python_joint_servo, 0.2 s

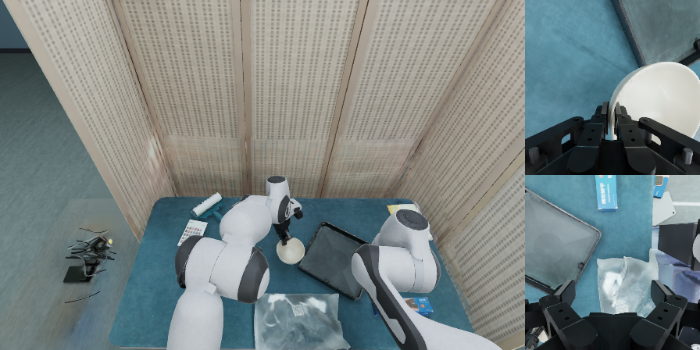R joints 0 -40 -1 -153 1 113 45, 334 -245 314, 1 2 -100, -100 1 -1, 85. L joints -17 32 -3 -100 -12 123 1, 577 6 105, -21 -14 -97, -82 -52 25, 6. Camera -50 78 1161, 69 3 -72, 5 -100 1
right.servo_j([0.007, -0.707, -0.009, -2.669, 0.018, 1.969, 0.785])
right.gripper.move(0.085)
left.servo_j([-0.288, 0.564, -0.057, -1.751, -0.209, 2.151, 0.016])
left.gripper.move(0.006)

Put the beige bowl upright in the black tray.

left.servo_j([-0.335, 0.599, -0.064, -1.676, -0.234, 2.123, -0.128])
left.gripper.move(0.000)
